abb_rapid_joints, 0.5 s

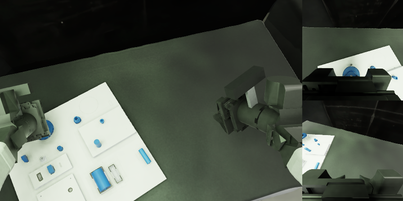R joints -13 73 49 -21 -25 -23, 331 -268 134, 72 27 -64, 35 -94 0, 48. L joints -2 110 78 -22 0 0, 458 236 66, 59 -2 -81, -3 -100 0, 30. Camera 140 -7 754, 41 -12 -90, -29 -96 0
T_ROB_R: MoveAbsJ [-13.0,72.7,49.0,-21.4,-25.0,-22.6], vmax, fine, tool0;
T_ROB_R: g_MoveTo 47.8;
T_ROB_L: MoveAbsJ [-1.8,109.9,78.1,-22.0,0.0,-0.1], vmax, fine, tool0;
T_ROB_L: g_MoveTo 29.8;

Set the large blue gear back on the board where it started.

T_ROB_R: g_MoveTo 47.5;
T_ROB_L: MoveAbsJ [-9.3,115.9,94.7,-32.4,-0.6,-0.5], vmax, fine, tool0;
T_ROB_L: g_MoveTo 0.0;
